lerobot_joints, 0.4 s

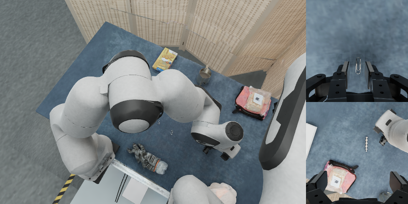R joints -19 -32 3 -128 2 97 96, 373 -342 452, 0 0 -100, -40 92 0, 85. L joints -35 32 -24 -124 25 151 -16, 275 -235 32, 0 0 -100, -96 29 0, 22. Camera 24 -47 1021, 31 16 -94, 46 -89 0
{"right_j1.pos": -18.7, "right_j2.pos": -31.6, "right_j3.pos": 3.5, "right_j4.pos": -128.3, "right_j5.pos": 1.8, "right_j6.pos": 96.8, "right_j7.pos": 95.5, "right_grip.pos": 100, "left_j1.pos": -34.9, "left_j2.pos": 31.9, "left_j3.pos": -23.8, "left_j4.pos": -123.7, "left_j5.pos": 25.5, "left_j6.pos": 150.9, "left_j7.pos": -16.0, "left_grip.pos": 26}

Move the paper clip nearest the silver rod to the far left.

{"right_j1.pos": -18.7, "right_j2.pos": -31.6, "right_j3.pos": 3.5, "right_j4.pos": -128.3, "right_j5.pos": 1.8, "right_j6.pos": 96.8, "right_j7.pos": 95.5, "right_grip.pos": 100, "left_j1.pos": -35.5, "left_j2.pos": 32.9, "left_j3.pos": -23.1, "left_j4.pos": -123.8, "left_j5.pos": 26.2, "left_j6.pos": 152.0, "left_j7.pos": -16.6, "left_grip.pos": 26}
